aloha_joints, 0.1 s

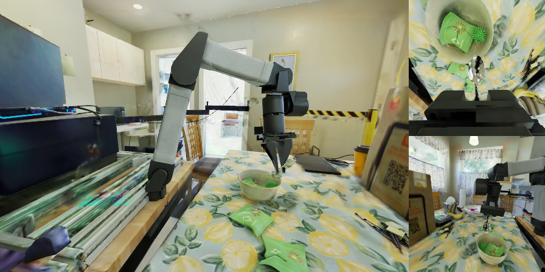R joints 20 105 90 -76 16 -70, 330 31 158, 7 -26 -96, 100 2 7, 11. Camera 216 -388 316, -18 96 -19, 98 19 0
[0.354, 1.830, 1.571, -1.331, 0.271, -1.223, 0.14]

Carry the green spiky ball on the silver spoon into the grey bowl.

[0.173, 1.807, 1.540, -1.235, 0.048, -1.304, 0.00]
